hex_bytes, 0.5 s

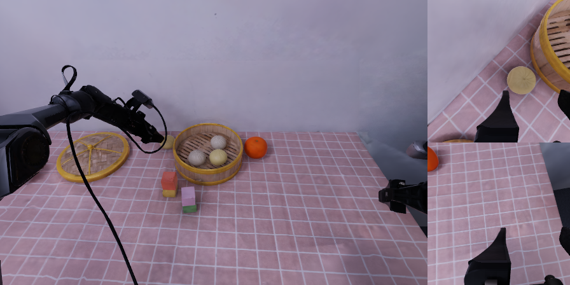R 372 359 234, 11 82 56, 98 -1 -18, 70. L -190 444 530, 47 78 41, 65 0 -76, 66. Camera 522, 0 67 74, 100 0 0

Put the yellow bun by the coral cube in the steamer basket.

8008008008008008004CE7E17EE9FE800800800555
